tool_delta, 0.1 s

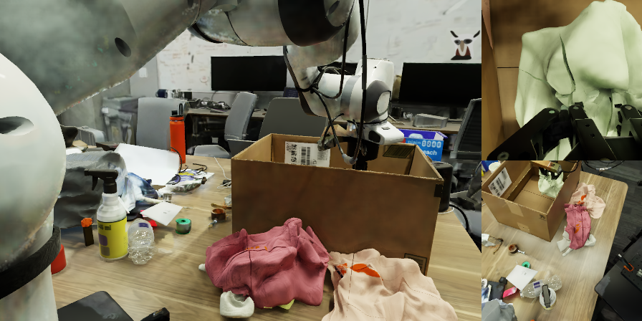R 302 314 784, -1 99 10, 36 -9 93, 28. Camera 469, 0 27 96, 100 0 0

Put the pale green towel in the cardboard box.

R484507555502493500472
